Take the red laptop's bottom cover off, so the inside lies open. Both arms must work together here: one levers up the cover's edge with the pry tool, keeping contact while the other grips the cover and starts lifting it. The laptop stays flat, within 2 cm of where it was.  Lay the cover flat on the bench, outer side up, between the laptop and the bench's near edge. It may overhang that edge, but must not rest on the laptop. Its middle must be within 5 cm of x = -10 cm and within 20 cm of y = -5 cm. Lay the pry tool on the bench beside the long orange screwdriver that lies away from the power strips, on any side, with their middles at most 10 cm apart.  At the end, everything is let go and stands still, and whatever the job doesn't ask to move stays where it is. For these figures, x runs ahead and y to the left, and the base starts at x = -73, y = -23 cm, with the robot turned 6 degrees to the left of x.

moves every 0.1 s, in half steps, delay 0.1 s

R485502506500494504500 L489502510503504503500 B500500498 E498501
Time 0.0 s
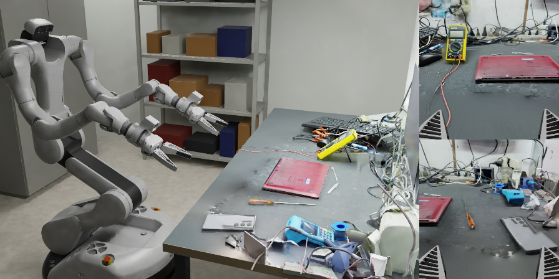C520 R478664636585541466464499407119e334647703 L517667745584542467464500407119e373647812 E500527

R470506511502488510500 L479502523505508509500
R447512519502480516490 L461506540510516516491
R434514524503476520490 L453506552513520519491
R449512512501484515500 L472500545510512511495
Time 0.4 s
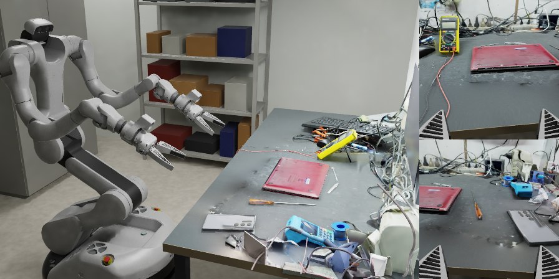C520 R471665640584548476474498404111e331647697 L511669749578550462456501410112e375645818 E500527

R448510511499484515494 L472500545511512513493
R436514522501478521494 L455504546511518517493
R447510513500482517500 L468498546511514513500
R449506512499482515493 L471498547511514513493
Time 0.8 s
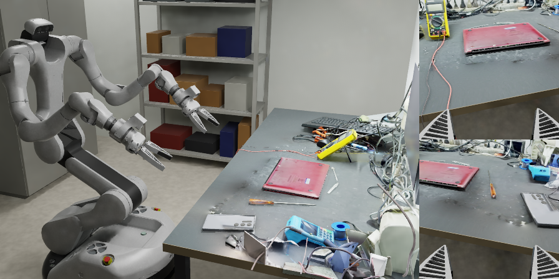C520 R460667643580558487487496401102e326647685 L503670758568561458446502416102e380639831 E500527

R439508527502478518493 L460500547513518517493
R447506518502484516500 L472498551514512514500
R445508507497488520493e459438379 L474502569518510515493e535380606
R437510515496486525492e462418373 L472500585521512518493e532368593
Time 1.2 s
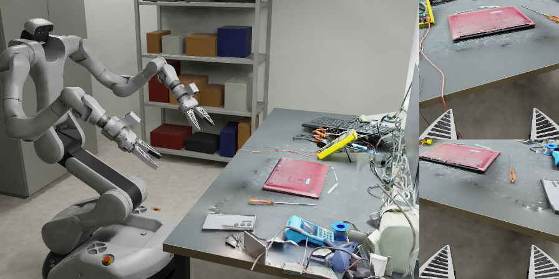C520 R450669651575566500501499400094e320642670 L495671761556569454437500423093e386627845 E500527

R431508510496486525500e468418390 L484492585520508514500e525384568
R430506513495490525492e477414404 L495486574517506511493
R440502511494494524492 L489490562515508512493
R449498517494494524500 L485488559514508514500
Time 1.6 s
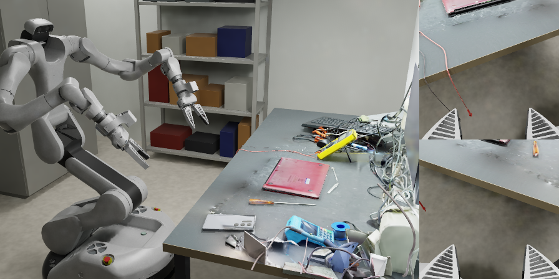C520 R438673659562578508511501401081e315629652 L489673773543581459430501428082e391606857 E500527

R453498528496496523493e518432457 L489486557516506513493
R459492528495500521493 L493482556516504513493
R467490531494500519500 L497476556515504512500
R482492520496498512500 L508470538508502505500
